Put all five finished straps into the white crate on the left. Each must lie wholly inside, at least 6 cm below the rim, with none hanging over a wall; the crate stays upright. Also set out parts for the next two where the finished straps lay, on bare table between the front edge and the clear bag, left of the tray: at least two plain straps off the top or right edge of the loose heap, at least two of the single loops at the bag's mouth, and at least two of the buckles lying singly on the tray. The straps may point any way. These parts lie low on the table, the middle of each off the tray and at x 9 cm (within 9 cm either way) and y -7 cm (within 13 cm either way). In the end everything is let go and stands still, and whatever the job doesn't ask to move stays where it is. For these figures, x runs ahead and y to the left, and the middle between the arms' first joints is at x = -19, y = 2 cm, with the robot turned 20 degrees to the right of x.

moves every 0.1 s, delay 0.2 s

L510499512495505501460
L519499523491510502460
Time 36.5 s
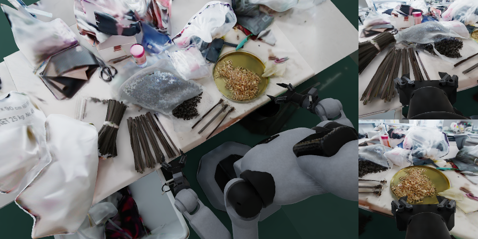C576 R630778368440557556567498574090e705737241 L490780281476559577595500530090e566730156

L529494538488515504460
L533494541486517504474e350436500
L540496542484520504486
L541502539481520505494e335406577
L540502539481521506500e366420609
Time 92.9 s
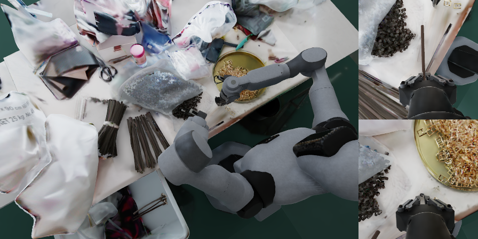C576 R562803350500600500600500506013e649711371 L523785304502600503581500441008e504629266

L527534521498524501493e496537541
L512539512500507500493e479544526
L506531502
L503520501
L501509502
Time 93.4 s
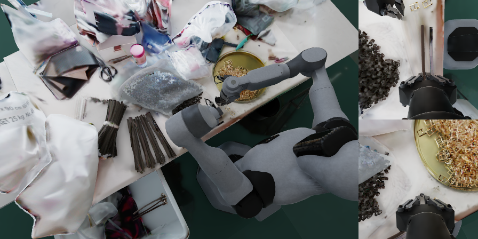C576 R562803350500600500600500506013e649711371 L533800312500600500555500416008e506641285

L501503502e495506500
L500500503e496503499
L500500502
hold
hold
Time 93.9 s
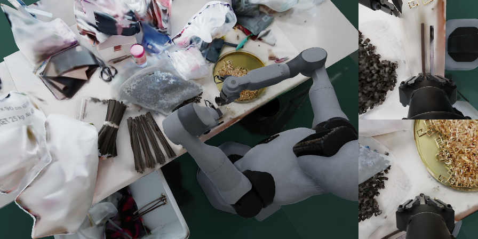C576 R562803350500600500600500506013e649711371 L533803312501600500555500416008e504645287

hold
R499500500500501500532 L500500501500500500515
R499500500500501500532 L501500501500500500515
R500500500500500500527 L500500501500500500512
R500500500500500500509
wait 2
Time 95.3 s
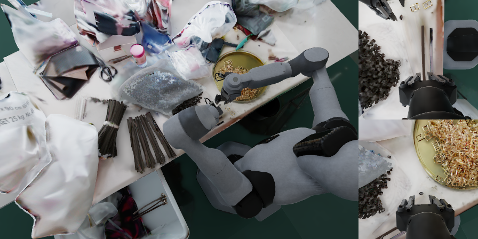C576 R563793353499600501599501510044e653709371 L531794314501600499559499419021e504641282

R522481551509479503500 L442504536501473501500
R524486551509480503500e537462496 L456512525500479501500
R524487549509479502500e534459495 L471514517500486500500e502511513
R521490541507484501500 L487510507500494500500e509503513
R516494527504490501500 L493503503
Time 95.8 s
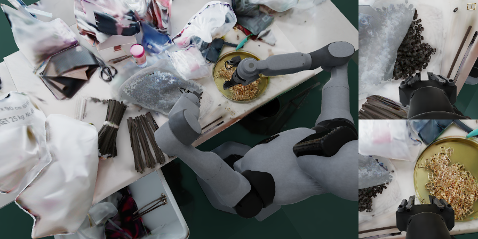C576 R573783378491599514588502547044e668698371 L510796327501600500585499448021e500643280

R508498513502496500500
R503500505e501492500
Re498492501
hold
hold
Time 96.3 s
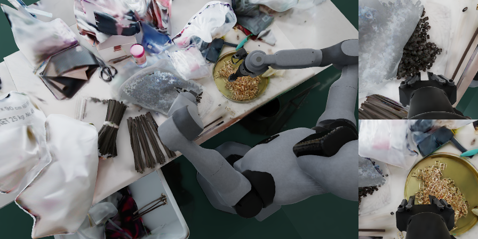C576 R577782385489598517584500554044e675692369 L508797328500600500586500448021e501644282

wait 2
L500502499
L501505499
L502506498
L503506498
L502506499
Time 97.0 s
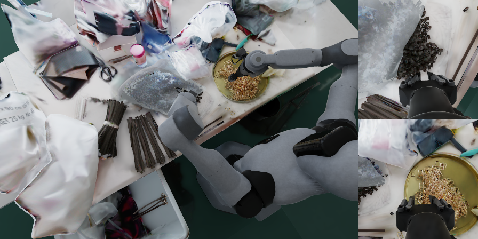C576 R577782385489598517584500554044e674691369 L508798328500600500586500448021e501644283

L502507499
L502507500e503502506
L501506501e503502506
L499506500
L499506500
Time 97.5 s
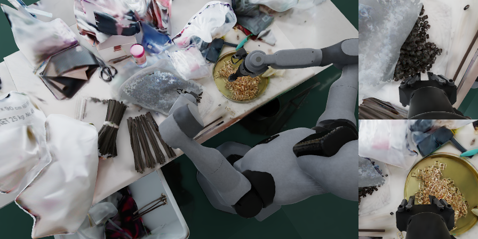C576 R577782385489598517584500554044e674691369 L509800328500600500586500448021e502646285

L500506500
L500505500
L500503500
hold
hold
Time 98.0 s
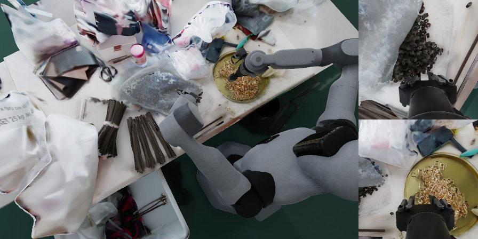C576 R577782385489598517584500554044e674691369 L509803328500600500586500448021e502647286

hold
L500502500501500500478
L500502500501500500478
L500502498500500500487
L500501498500500500487
L500501498499500500487
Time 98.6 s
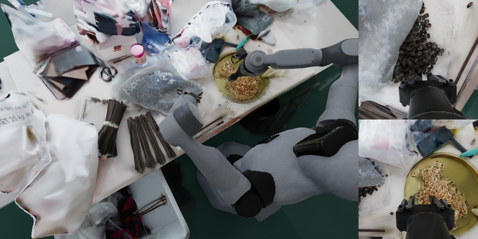C576 R577782385489598517584500554044e674691369 L508803328500600501586501448014e502647286

hold
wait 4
L500486499
L501472499
L519468508
L539475514
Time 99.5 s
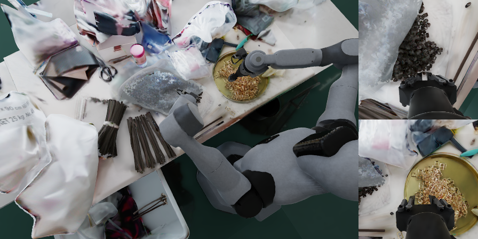C576 R577782385489598517584500554044e674691369 L509798327500600499586500448014e504645286

L556486518
L558494520
L560499519
L560500519e516510520
L559501520e514514520
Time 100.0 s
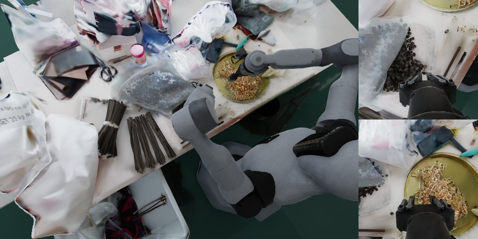C576 R577782385489598517584500554044e674691369 L529792334500600500586500449014e512641289

L561503520501501499490
L542516514
L521528508e496533518
L507526503e486531510
L505517501
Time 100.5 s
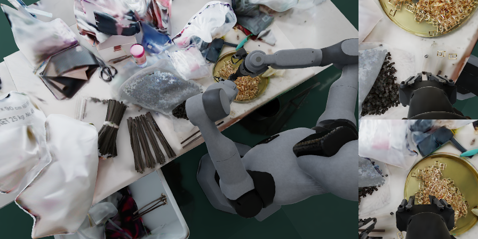C576 R577782385489598517584500554044e674691369 L554798342499600500586501448014e520649300

L502506503
L501501503
L500499503
L500499502
L501499502
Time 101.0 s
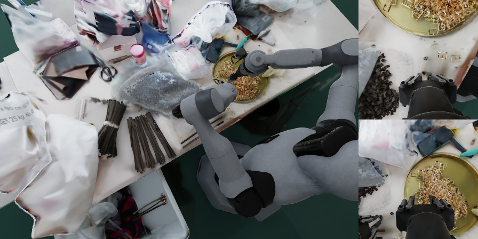C576 R577782385489598517584500554044e674691369 L555803342500600500586500448014e517656303

L501499502
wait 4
L500500500500500500531
L500500500500500500531
L500500500500500500526
L500500500500500500508
hold
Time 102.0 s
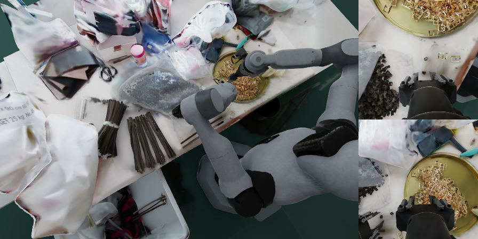C576 R577782385489598517584500554044e674691369 L555803342500600500586500448043e517655302

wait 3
L499483498
L499465497
L495454482
L492453466e483460461
L488458451e482460454
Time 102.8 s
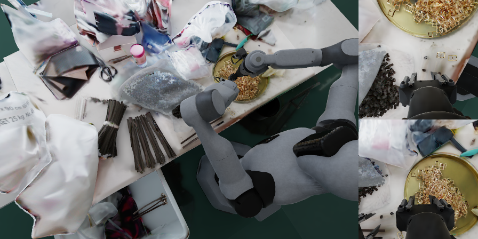C576 R577782385489598517584500554044e674691369 L554791341500600501586501449043e515647296

L488463447
L489474455
L491482467
L495491482e508483485
L498497492e511488495
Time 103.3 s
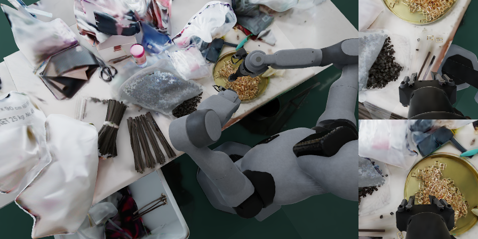C576 R577782385489598517584500554044e674691369 L549776322500600501586501448043e510632279

L498501497
L499501497
L499501497
L499501497
L500501498
hold
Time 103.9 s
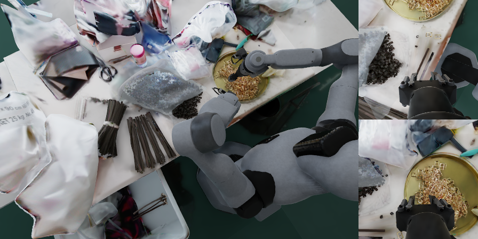C576 R577782385489598517584500554044e674691369 L549774319500600501586501448043e512629276

hold
hold
hold
hold
hold
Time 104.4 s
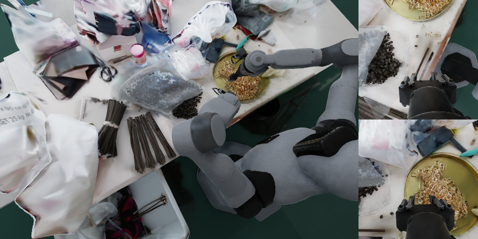C576 R577782385489598517584500554044e674691369 L548774319500600500586500448043e512629276

hold
hold
hold
hold
hold
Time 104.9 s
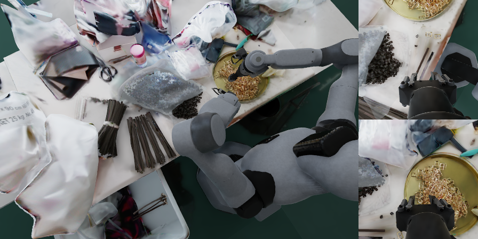C576 R577782385489598517584500554044e674691369 L549774319500600500586500448043e512629276

hold
hold
hold
hold
hold
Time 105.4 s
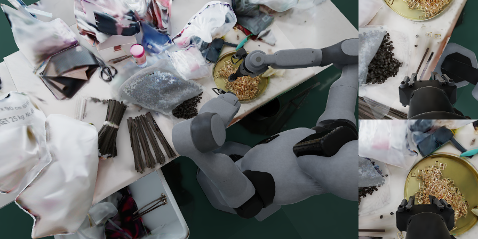C576 R577782385489598517584500554044e674691369 L549774319500600500586500448043e512629276

done
